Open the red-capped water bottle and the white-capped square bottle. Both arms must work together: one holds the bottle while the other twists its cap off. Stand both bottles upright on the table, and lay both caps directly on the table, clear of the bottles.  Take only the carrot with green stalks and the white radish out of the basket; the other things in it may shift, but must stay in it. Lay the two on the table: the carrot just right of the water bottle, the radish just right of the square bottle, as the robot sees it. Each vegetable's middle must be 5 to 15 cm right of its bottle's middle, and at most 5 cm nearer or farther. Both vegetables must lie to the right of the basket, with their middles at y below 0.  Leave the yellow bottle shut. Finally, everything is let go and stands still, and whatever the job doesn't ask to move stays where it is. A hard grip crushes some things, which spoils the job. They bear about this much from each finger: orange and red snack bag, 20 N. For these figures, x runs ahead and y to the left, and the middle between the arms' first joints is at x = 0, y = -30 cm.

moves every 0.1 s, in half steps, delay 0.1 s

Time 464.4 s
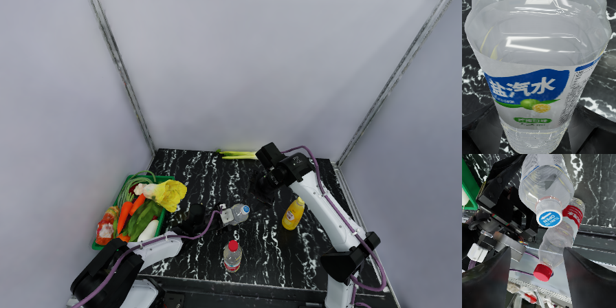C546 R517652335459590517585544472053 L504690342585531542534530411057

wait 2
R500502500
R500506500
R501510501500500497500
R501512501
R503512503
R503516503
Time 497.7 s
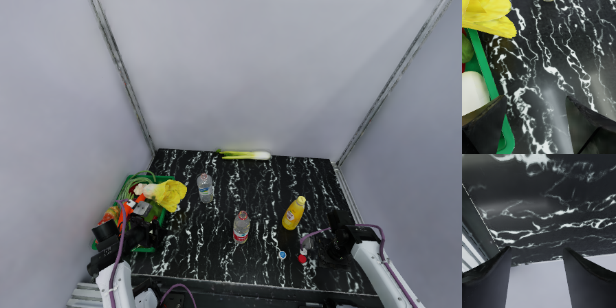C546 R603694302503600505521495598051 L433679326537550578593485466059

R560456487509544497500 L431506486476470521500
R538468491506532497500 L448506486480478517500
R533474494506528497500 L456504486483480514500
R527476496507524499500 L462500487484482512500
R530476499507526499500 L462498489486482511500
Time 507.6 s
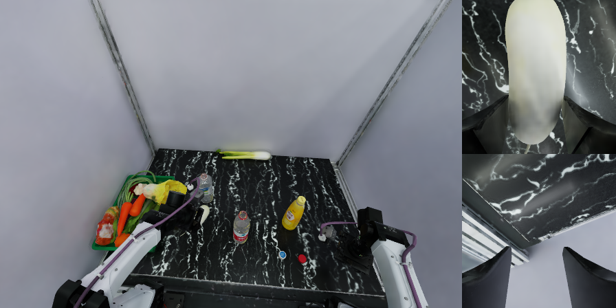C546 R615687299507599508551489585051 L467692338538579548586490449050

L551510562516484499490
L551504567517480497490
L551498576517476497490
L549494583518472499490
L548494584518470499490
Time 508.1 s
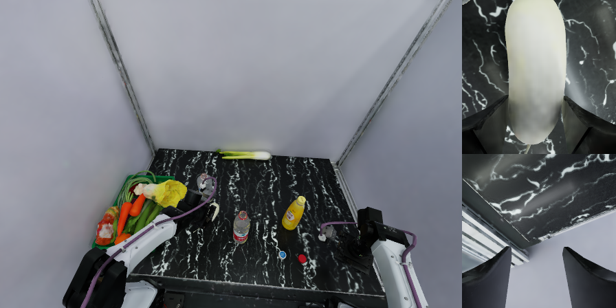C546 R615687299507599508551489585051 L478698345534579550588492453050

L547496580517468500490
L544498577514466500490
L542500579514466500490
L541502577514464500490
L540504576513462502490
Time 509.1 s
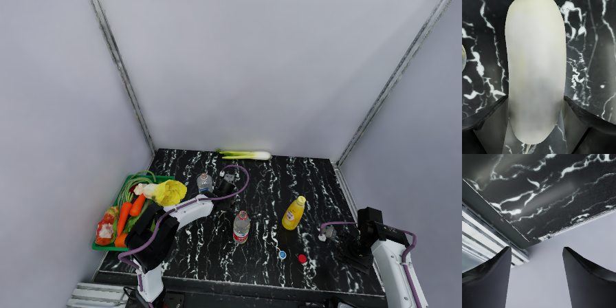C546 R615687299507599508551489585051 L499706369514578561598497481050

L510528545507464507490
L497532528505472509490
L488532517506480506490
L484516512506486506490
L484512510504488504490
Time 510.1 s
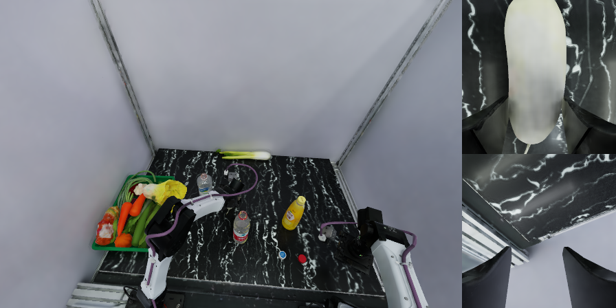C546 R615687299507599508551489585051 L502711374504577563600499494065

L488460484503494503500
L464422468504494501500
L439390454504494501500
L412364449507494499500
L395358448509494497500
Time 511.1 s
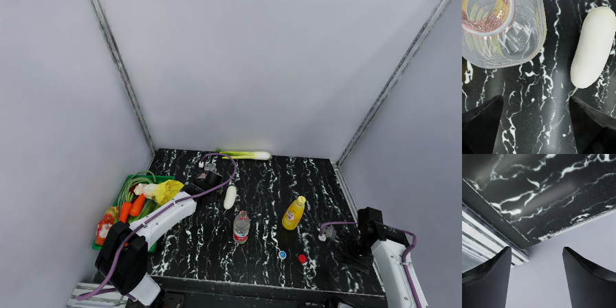C546 R615687299507599508551489585051 L474680364496572569600499506066

L380418435496502504500
L385420438496504504500
L391424441493506504500
L410434450493510504500
L429436460496512501500
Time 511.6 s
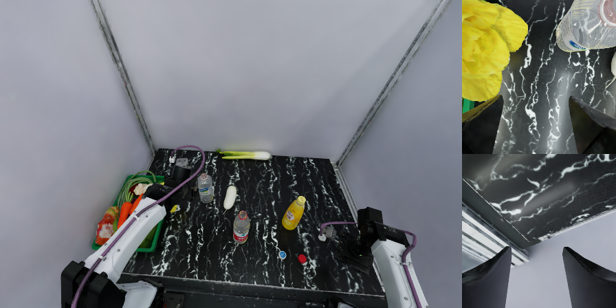C546 R615687299507599508551489585051 L451666357491572568599501513066

L438450465499514501500
L438460468500514500500
L438472471501514499500
L440478472501514499500
L443486472504514499480
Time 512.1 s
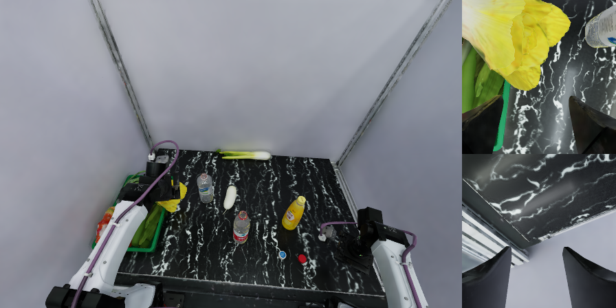C546 R615687299507599508551489585051 L436661353490573567599501514066

L444494471503514500480
L445504469501514499486
L447508474501516499500
L448512478504516499500
L449510479504516499500
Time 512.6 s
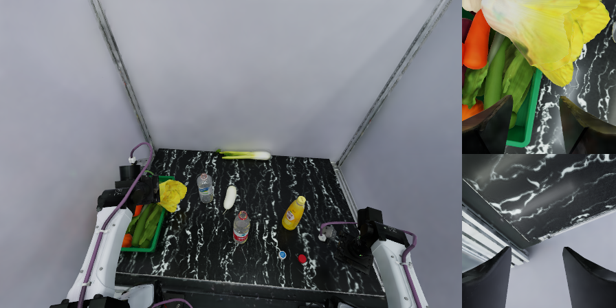C546 R615687299507599508551489585051 L421663349489575566599501515047

L451508483508516500500
L451502486511516500500
L444508488511516500500
L438508487511516500500
L432512490511518500500
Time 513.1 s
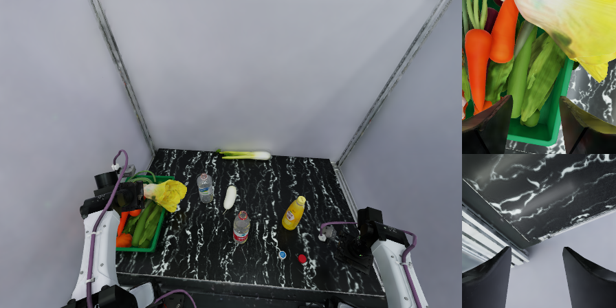C546 R615687299507599508551489585051 L406666344489575566599500517047

L456510498508520500500
L462516501507520499500
L466514502508520500500
L462512501510516499500
L463510499508514500500
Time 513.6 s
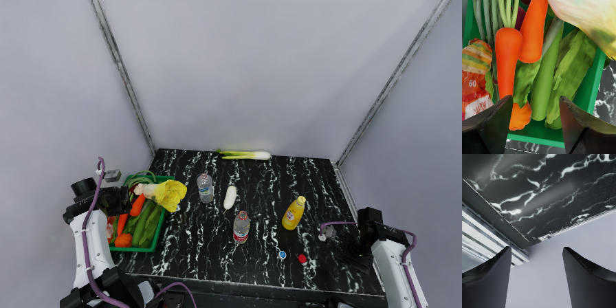C546 R615687299507599508551489585051 L394670342490574566599499516047

L474508502508514500500
L484502504508514500500
L489498505510514502500
L491494505511514500500
L491494505511512500500
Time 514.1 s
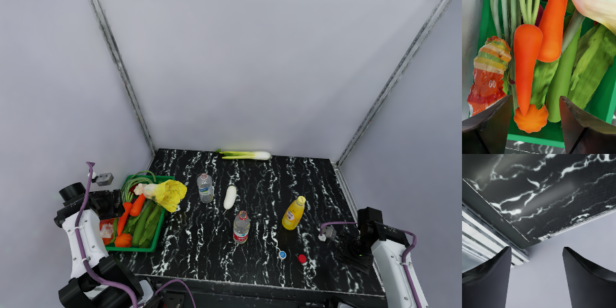C546 R615687299507599508551489585052 L388673341491574566599499514047

L491494505510512499500
L493494507508510500500
L493494507508512500500
L497488508510510502500
L500484508511510500500
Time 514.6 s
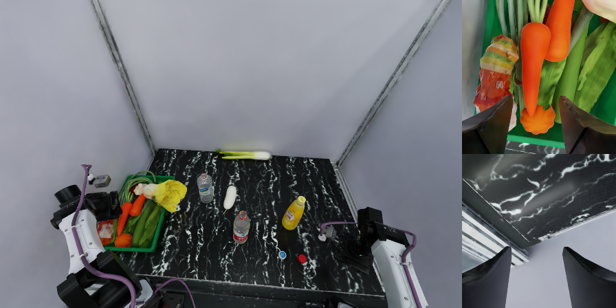C546 R615687299507599508551489585052 L386675340492575566599498514047

L504480510511510500500
L505482511511510500500
L505482511510510502500
L505482511510510502500
L505482509510508502500
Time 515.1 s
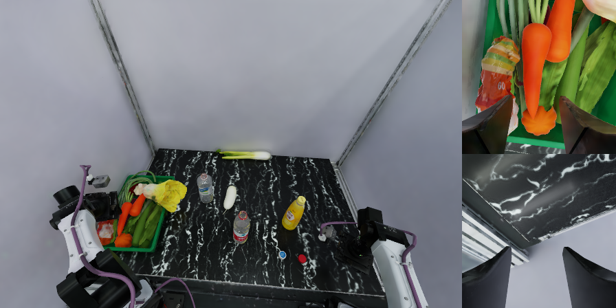C546 R615687299507599508551489585052 L386675341494574567599498512047

L503484506507506502500
L501486504504502501500
L500488503
L500492500
L501496499
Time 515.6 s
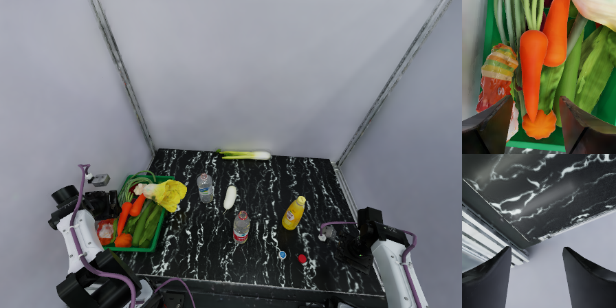C546 R615687299507599508551489585052 L386673342495572569600498509047

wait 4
L504514493493498507500
L506528489484498512500
L509552483473496521500
L507574479464494526500
L502590476460492528500
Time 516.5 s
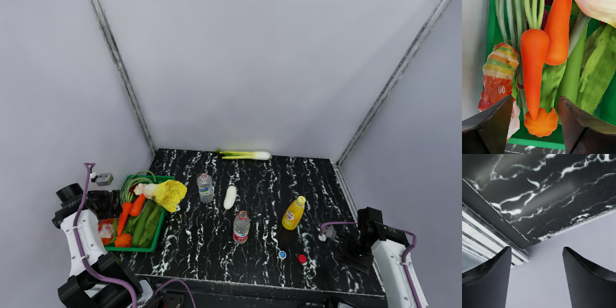C546 R615687299507599508551489585052 L388676342490576565599506508047

L491590479460490530500
L479584490470490526500
L473584501476490521500
L469584511483490514500
L471582516486492508500
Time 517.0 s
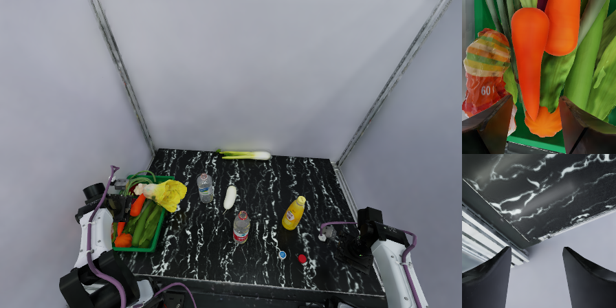C546 R615687299507599508551489585052 L388688341479583552598520508047

L477570517491494505500
L483562517493496504500
L486558514494496503500
L488558511493496501500
L493550504493496501500
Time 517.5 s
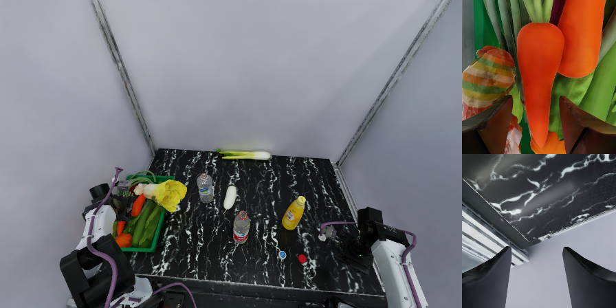C546 R615687299507599508551489585052 L384695346476583551597523508047

L497542497492496500500
L500536492493496498500
L502534490493496498500
L503536489493496498500
L502536487490496498500
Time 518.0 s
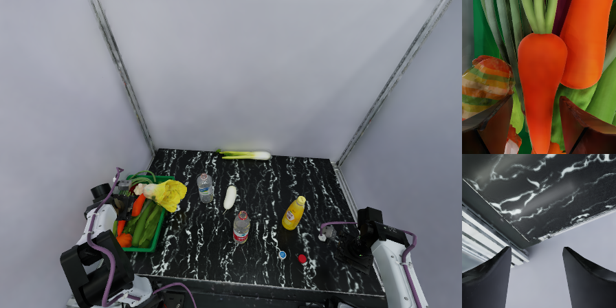C546 R615687299507599508551489585052 L383696347476582552597523508047

L503532489490496498460
L502520493493498498460
L501510496497498500467
L501508496499498499469
L501494496499500499469
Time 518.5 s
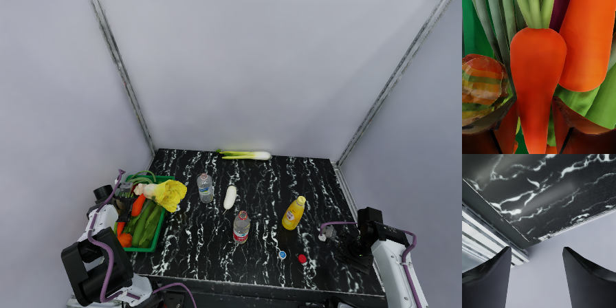C546 R615687299507599508551489585052 L383699346475583549597523509032

L503478494497500497469
L503448494
L503418494
L500396497
L500386500
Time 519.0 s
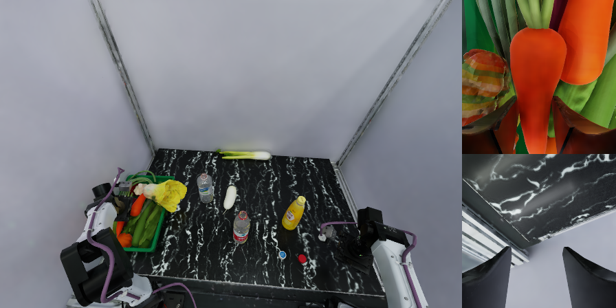C546 R615687299507599508551489585052 L383694346476585547597522509032

L503412494
L506438492
L507458490
L503464494
L500462500507500504490
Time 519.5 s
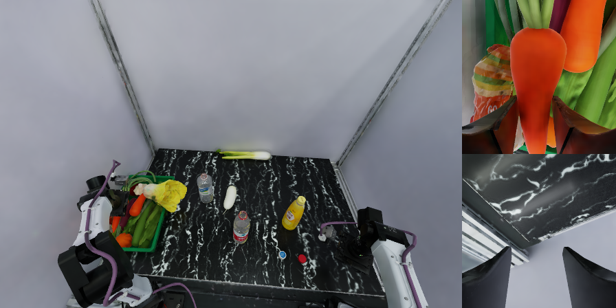C546 R615687299507599508551489585052 L384688345478586545597521508032

L499460501508500506490
L499462504508500506490
L497468506507500504490
L497484506
hold
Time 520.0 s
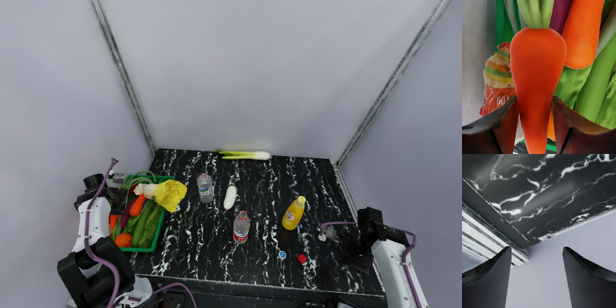C546 R615687299507599508551489585052 L383682346475584549597523510032

L501508499
L501508499
L501508499
L500508500
L500508500
L500508500
L500508500
L500506500
L500506500
L500506500
L500506500
L500506500
L500504500
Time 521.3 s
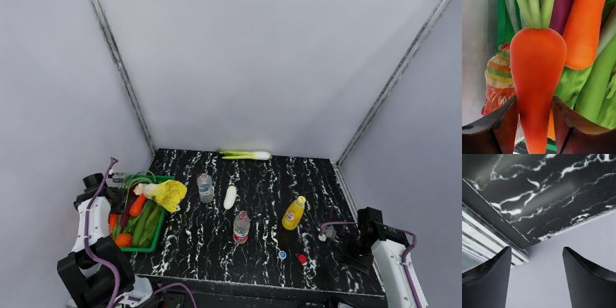C546 R615687299507599508551489585052 L384682346475584548597523509032

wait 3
L521486493501504499490
L543470490506506497490
L578444480509510495490
L605418471511512495490
L622400466516514493490
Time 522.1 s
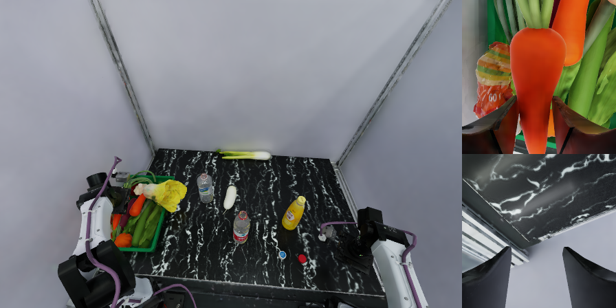C546 R615687299507599508551489585052 L391678345478583551597522506032

L627398461514514489490
L625400460513512488490
L622396463512512486490
L622396463512512489490
L620396460510510487490
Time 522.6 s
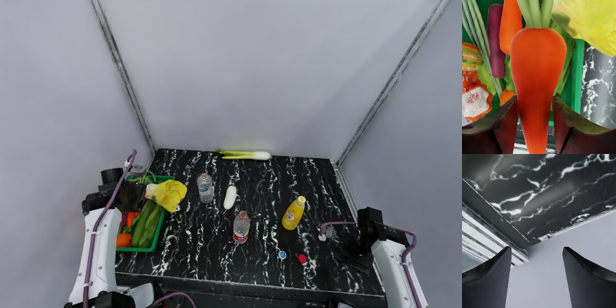C546 R615687299507599508551489585052 L416659342490579561598517494032

L615400456509508489490
L611402454507506487490
L597414457506504489490
L583424459504502490490
L564444466500502492490
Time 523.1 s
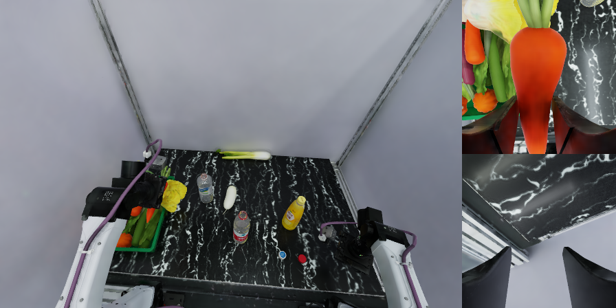C546 R615687299507599508551489585052 L441641337503574567598511483032

L557458473497502494490
L554476476497502494490
L557484476499504496490
L559492471501504496490
L557494473504504496490
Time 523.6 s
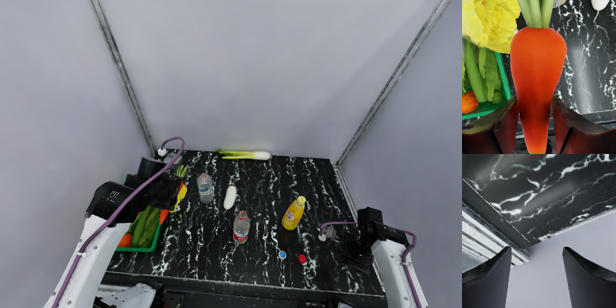C546 R615687299507599508551489585052 L455637332512575565596507474032

L556498474510502496490
L554502476510502496490
L553504477513500496490
L555496483514498495490
L557496487517496495490
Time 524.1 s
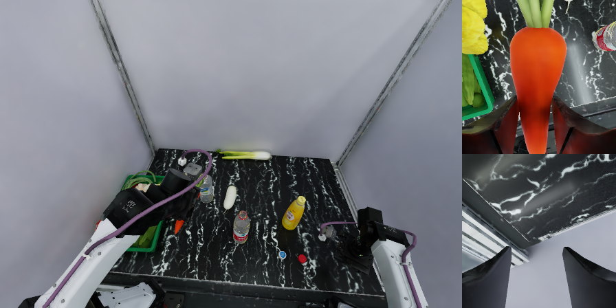C546 R615687299507599508551489585052 L469640325518575564593507465032

L557496490517496492490
L557502493516496493490
L558504494516494493490
L562504496517494495490
L565508496516494496490
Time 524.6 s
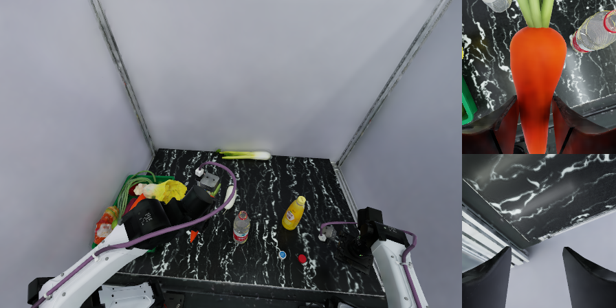C546 R615687299507599508551489585052 L482642320523571567591507460032

L564510497514494495490
L562508498514494495490
L561510500514494495490
L564510500514494495490
L564514500513494496490
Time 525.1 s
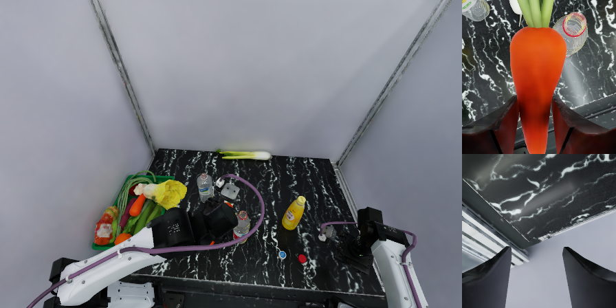C546 R615687299507599508551489585052 L496646316526568569590508457032

L565516501511494495490
L565518501511494495490
L564520503510494496490
L562522504510492496490
L562524507509492497490
